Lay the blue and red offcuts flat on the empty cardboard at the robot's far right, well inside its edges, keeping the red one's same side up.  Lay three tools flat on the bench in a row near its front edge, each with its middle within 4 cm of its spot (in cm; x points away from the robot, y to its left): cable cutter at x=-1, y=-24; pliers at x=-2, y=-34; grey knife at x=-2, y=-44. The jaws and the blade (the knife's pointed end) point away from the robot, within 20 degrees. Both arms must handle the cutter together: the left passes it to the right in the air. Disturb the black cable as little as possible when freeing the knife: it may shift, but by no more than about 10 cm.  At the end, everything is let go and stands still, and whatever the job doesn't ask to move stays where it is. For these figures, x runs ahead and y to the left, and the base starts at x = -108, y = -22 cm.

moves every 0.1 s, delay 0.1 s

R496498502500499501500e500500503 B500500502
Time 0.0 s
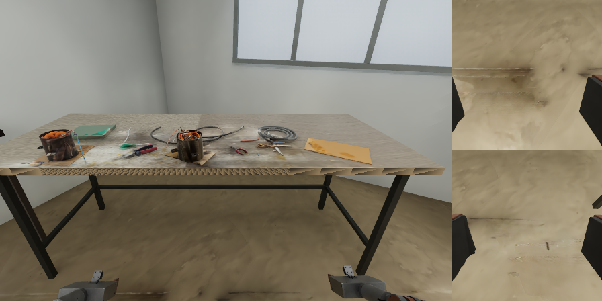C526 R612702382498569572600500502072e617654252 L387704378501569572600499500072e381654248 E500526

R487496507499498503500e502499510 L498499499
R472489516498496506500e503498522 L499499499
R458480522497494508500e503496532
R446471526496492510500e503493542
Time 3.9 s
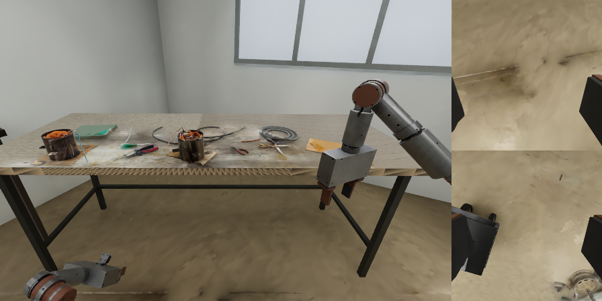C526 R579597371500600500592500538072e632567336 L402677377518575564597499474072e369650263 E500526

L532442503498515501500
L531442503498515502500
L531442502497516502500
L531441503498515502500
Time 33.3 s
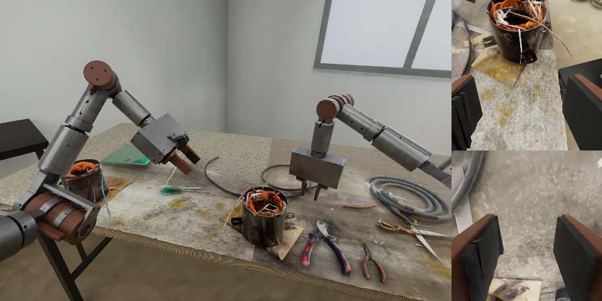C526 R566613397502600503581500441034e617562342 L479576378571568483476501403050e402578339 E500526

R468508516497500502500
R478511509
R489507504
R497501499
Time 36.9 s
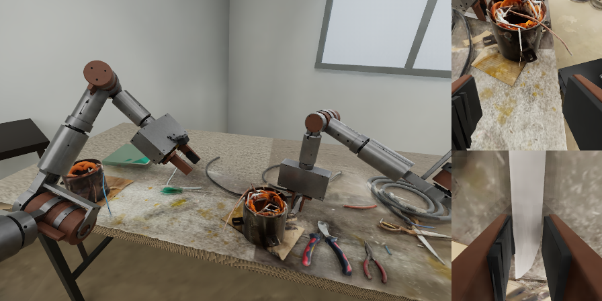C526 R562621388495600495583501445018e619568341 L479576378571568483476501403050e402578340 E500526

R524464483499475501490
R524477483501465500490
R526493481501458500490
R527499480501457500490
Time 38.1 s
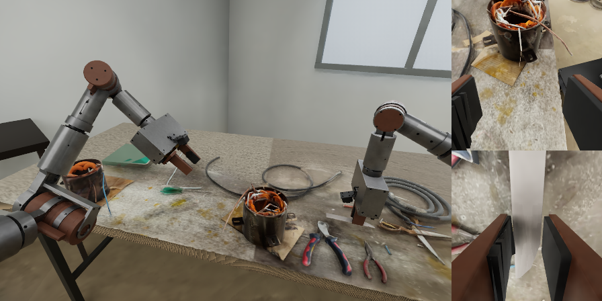C526 R596611363503600500520500598018e657563327 L479576378571568483476501403050e402578340 E500526

R527500479500457501490
R527500479500457501490
R526500480500457501490
R526500480500457501490e525502474
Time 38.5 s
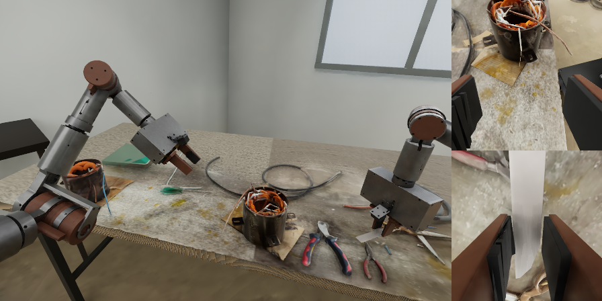C526 R607612354501600501452499588018e670562317 L479576378571568483476501403050e402578340 E500526

R526500479500457501490
R527504479499457500490
R527507479499457500490
R516522487499475500490
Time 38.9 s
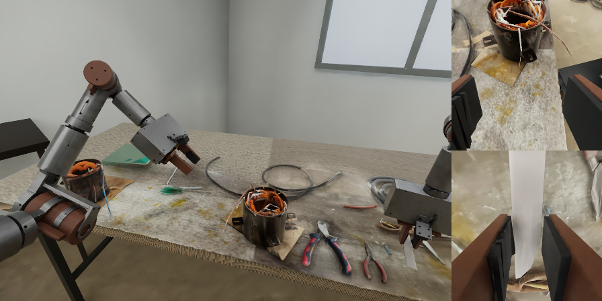C526 R618613345499600501407499536018e679563306 L479576378571568483476501403050e402578340 E500526

R507535495500493500490
R503527497
R502516498
R500508499
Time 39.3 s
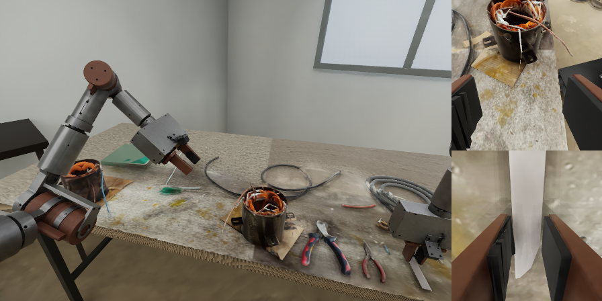C526 R620624344499600501405499530018e683564301 L479576378571568483476501403050e402578340 E500526

R500502499
hold
hold
R500500500500500500514
R500500500500500500513
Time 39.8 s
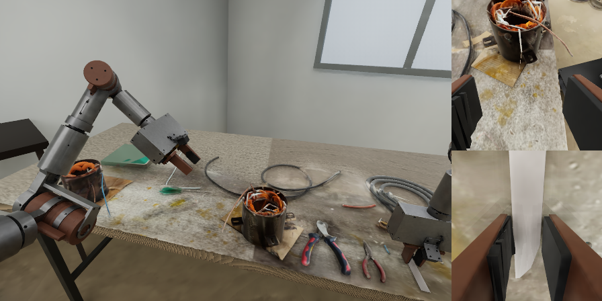C526 R620625343499600501405499530025e683564301 L479576378571568483476501403050e402578340 E500526

R500488501
R499477502
R487480516500497500500
R477486528500494500500
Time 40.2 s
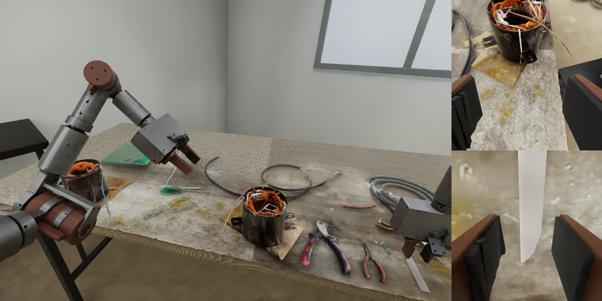C526 R619619346500600500404500529031e681564304 L479576378571568483476501403050e402578340 E500526

R478495525500494500500
R482501519500495500500
R491501509
R497501502
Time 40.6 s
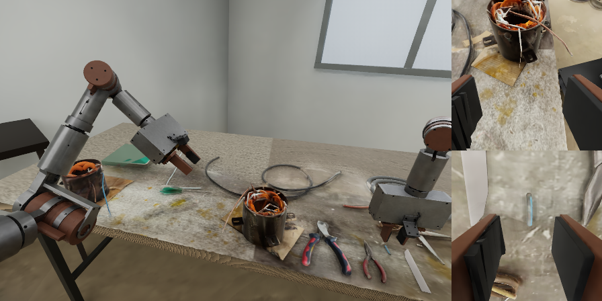C526 R610617354499600500402499521031e674566313 L478576378571568483476501403050e402578340 E500526

R500500500
hold
R502507498500501501493
R503515497500502501493
R503515497
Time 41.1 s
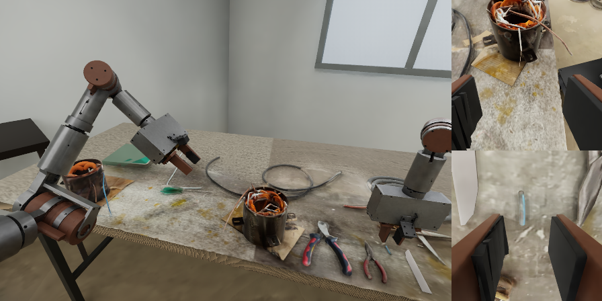C526 R611620354499600500403498522026e674566313 L479576378571568483476501403050e402578340 E500526

R502512498
R501510499
R501509500
R500505500
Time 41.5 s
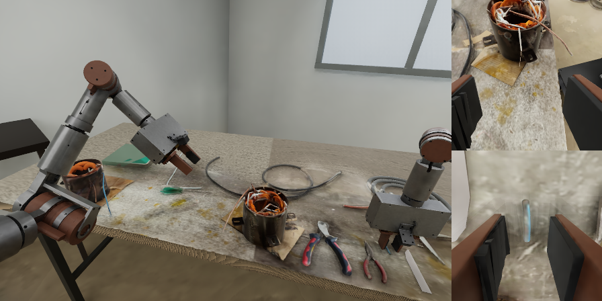C526 R612625353499600500403499523025e675568311 L479576378571568483476501403050e402578340 E500526

hold
hold
hold
R501501500
R500502500
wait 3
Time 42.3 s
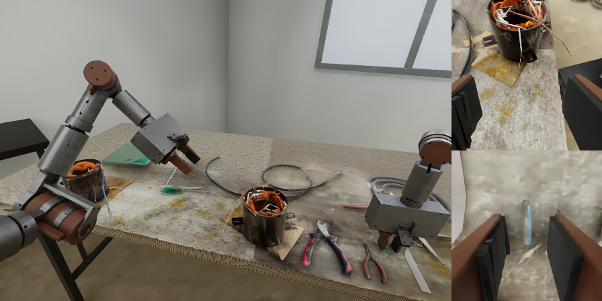C526 R611625354498600500403498523025e675568311 L479576378571568483476501403050e402578340 E500526

hold
R501500499500501499480
R501500500500501499480
hold
R499501500
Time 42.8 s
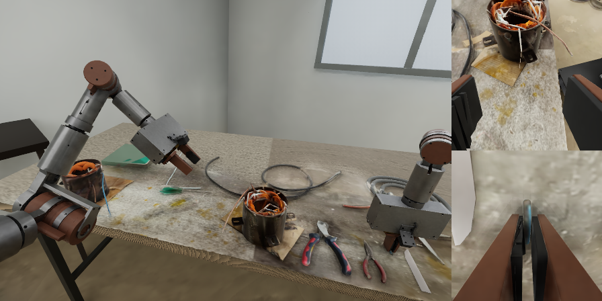C526 R613625353500600500403499524004e675567311 L479576378571568483476501403050e402578340 E500526

R500497500
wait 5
R500486500
R500472500
R517467498501510501500
R534467495501521501500
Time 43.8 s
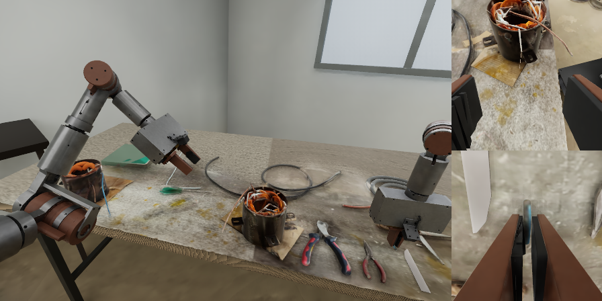C526 R614616353499600500404499529004e677565309 L478576378571568483476501403050e402578339 E500526

R551482492500531500500
R562497491500538500500
R566501489500540500500
R566501488500539500500
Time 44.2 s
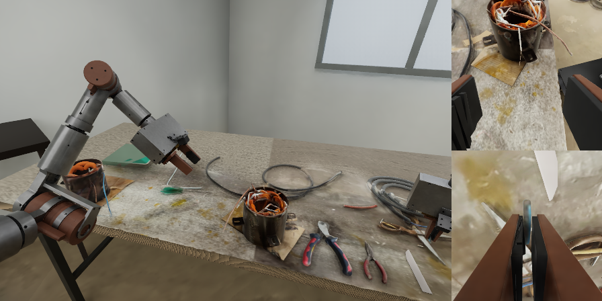C526 R640611349499600501434499575004e687560293 L479576378571568483476501403050e402578340 E500526

R566501488500539500500
R567501488500540499500
R566501488499539500500
R566501488499539500500
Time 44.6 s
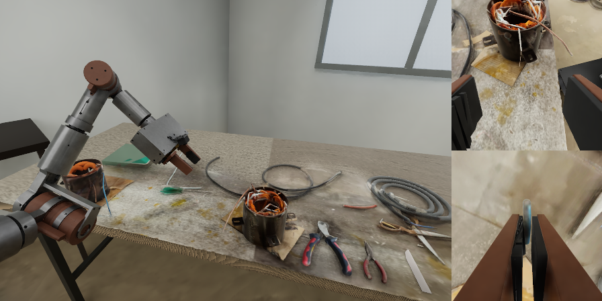C526 R668612345499600501488499599004e694557275 L479576378571568483476501403050e402578340 E500526

R566501488500540500500
R565501488500539500500
R564502488500538500500
R562503489500538500500
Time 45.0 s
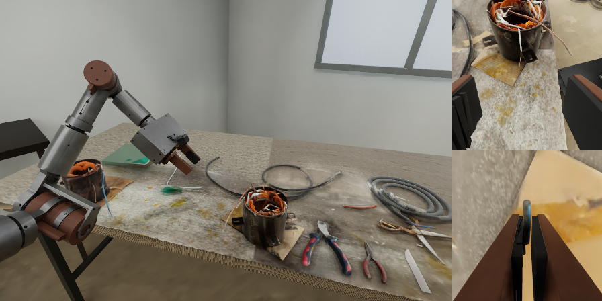C526 R697612342499600501548499588004e696554266 L479576378571568483476501403050e402578340 E500526

R540517492499524500500
R517531496500510500500
R506526497500504500500
R502516497
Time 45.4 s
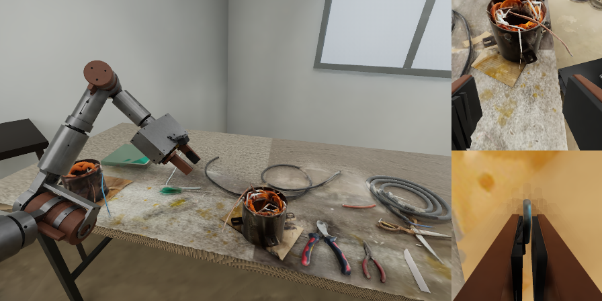C526 R709622339499600501568500574004e696554263 L479576378571568483476501403050e402578340 E500526

R501508499
hold
hold
hold
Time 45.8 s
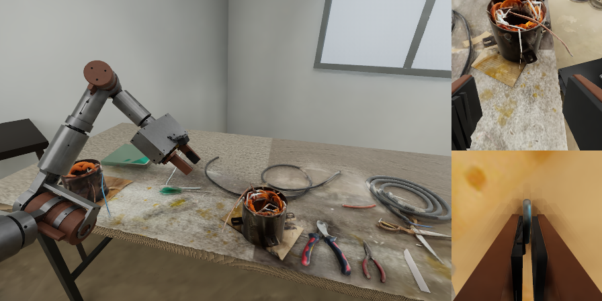C526 R709624339499600501568500574004e696554263 L479576378571568483476501403050e402578340 E500526

R500499500500500500526
R500499500500500500526
R499486500500500500508
R499473501
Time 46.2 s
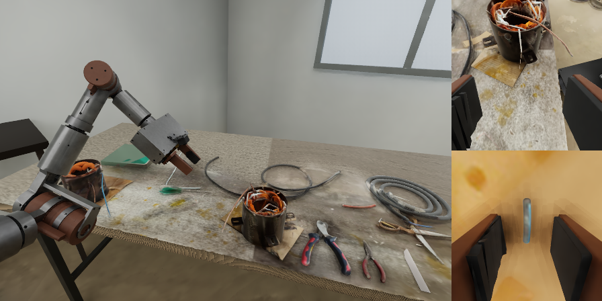C526 R709622339499600500568500574030e696554264 L479576378571568483476501403050e402578340 E500526

R487466510500497500500
R475463517500494500500
R460479528501490500500
R449495535501487500500
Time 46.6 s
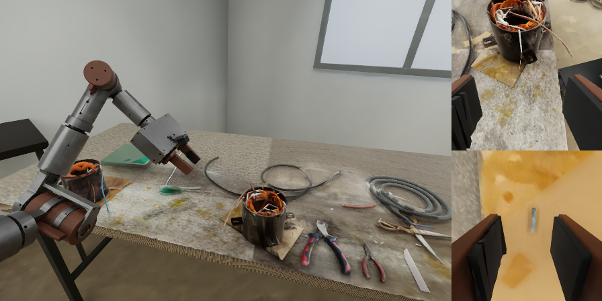C526 R699608345500600501562500579030e695555271 L479576378571568483476501403050e402578340 E500526

R446500535500485500500
R445500535500485500500
R445501534500486500500
R445501534500486500500
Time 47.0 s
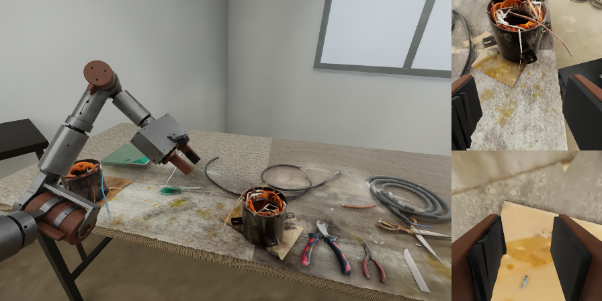C526 R675609359500600500543500590030e690559288 L479576378571568483476501403050e402578340 E500526

R444501535501486500500
R444501535501486500500
R444500534500486500500
R444500535500486501500
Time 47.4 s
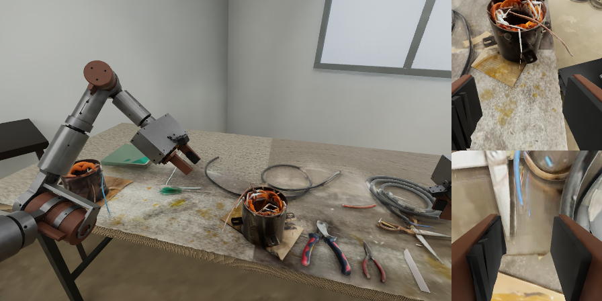C526 R651610374500600500523500597030e678563307 L479576378571568483476501403050e402578340 E500526

R444500535500486501500
R444500534500486500500
R448507531500489500500
R453513527500492500500
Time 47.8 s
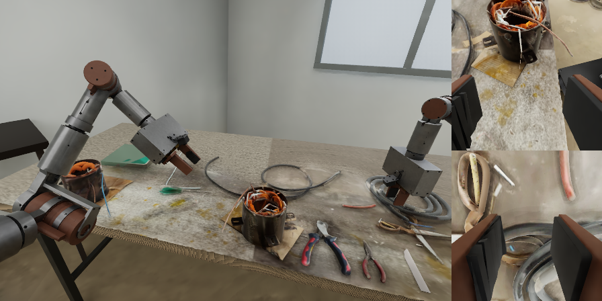C526 R628611388499600500504500600030e663565323 L478576378571568483476501403050e402578339 E500526

R467516519500496500500
R478516512
R490509505
R497502501
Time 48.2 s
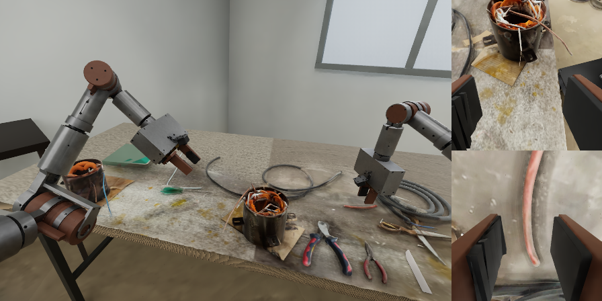C526 R616616394499600501500499600030e654567330 L479576378571568483476501403050e402578340 E500526

hold
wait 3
R500507499
R500515498
R500515498
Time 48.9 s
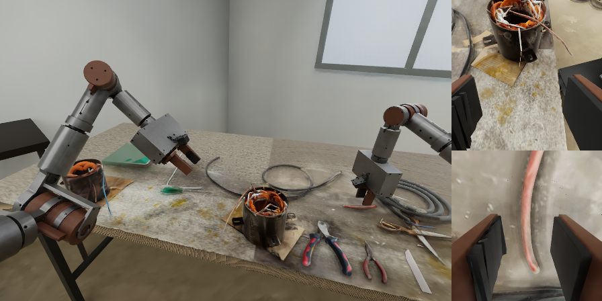C526 R616620394499600501500499600030e653568330 L479576378571568483476501403050e402578340 E500526

R500512499
R500510499
R500509499
R500505500
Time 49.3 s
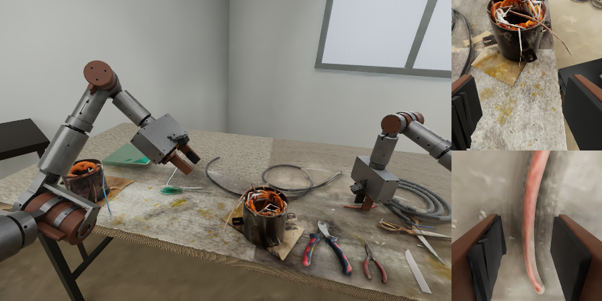C526 R616624394499600501500499600030e654570329 L479576378571568483476501403050e402578340 E500526

hold
hold
hold
R500500500500500500470
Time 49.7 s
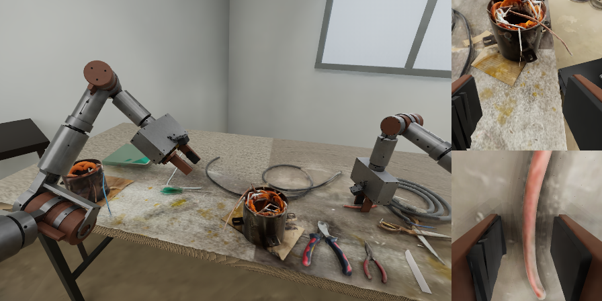C526 R616625394499600501500499600030e654571329 L479576378571568483476501403050e402578340 E500526

R500500500500500500470
R500500500500500500491
R500500500500500500491
R500500500500500500491
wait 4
R500485500
R500471500
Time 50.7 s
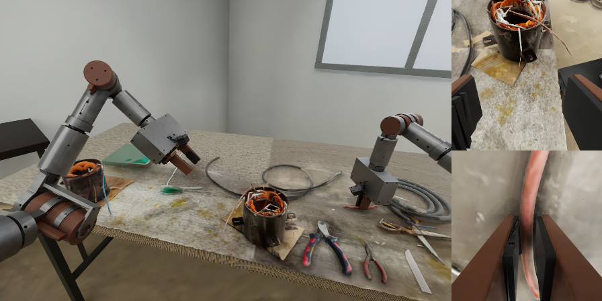C526 R617623393500600500500500600009e655569329 L479576378571568483476501403050e402578340 E500526

R510461496500503500491
R520456491500505500491
R539474482501508500491
R555493474501512500491
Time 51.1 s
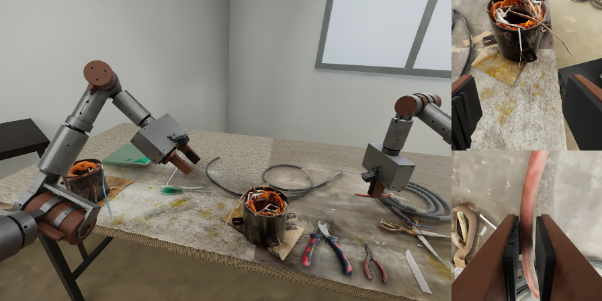C526 R625608389499600501507499600009e660564325 L478576378571568483476501403050e402578340 E500526

R562501471500513500491
R562502470500513500491
R562503470500514500491
R562503470500513500491
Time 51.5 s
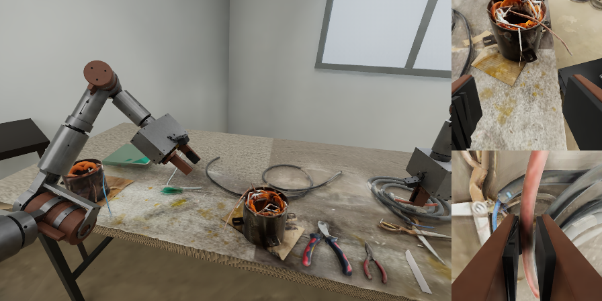C526 R653609377499600501527500596009e677562309 L479576378571568483476501403050e402578340 E500526

R562503469499513499491
R561503469499514499491
R561503470500513500491
R562503469500513500491
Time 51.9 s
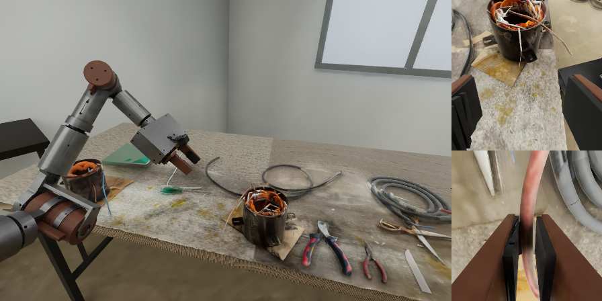C526 R679610365500600501545500589009e688560292 L479576378571568483476501403050e402578340 E500526

R561503469500513500491
R560503469500513500491
R560504469500513500491
R559504470500513500491
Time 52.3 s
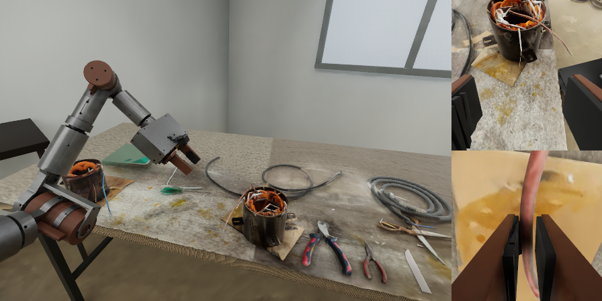C526 R706612353500600501562499579009e693557279 L479576378571568483476501403050e402578340 E500526

R538518480499509500491
R518531490499504500491
R506526495
R501517497
